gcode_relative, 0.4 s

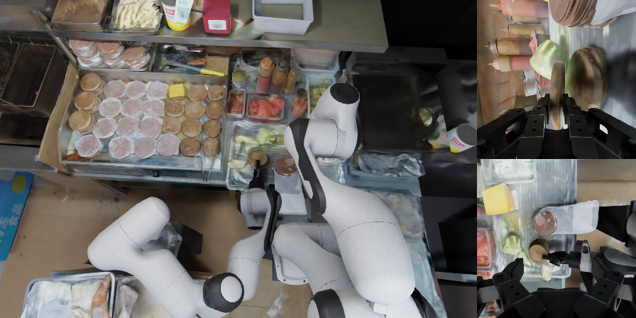R 326 -272 458, 0 1 -100, -100 0 0, 85. L 374 -128 77, 96 -3 -27, -27 4 -96, 17. Camera -40 -33 1313, 33 0 -94, 5 -100 2

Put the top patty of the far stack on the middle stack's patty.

T2 G91 G1 X-2.9 Y-0.1 Z5.0 A0.3 B10.2 C-1.1 S41.9
